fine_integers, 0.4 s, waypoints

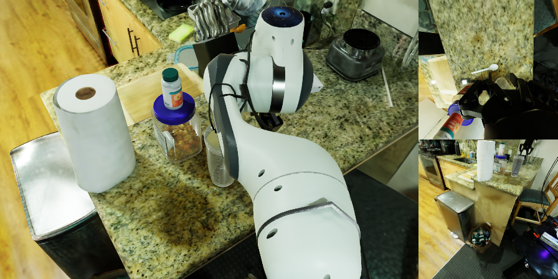R 741 -156 177, 19 -1 -98, -93 -33 -18, 55. Camera 155 9 824, 64 -4 -77, -7 -100 -1
74104,-15640,17654,-24692,17570,-2506,5495

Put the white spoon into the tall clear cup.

74473,-15812,13012,-18855,19655,1442,5442
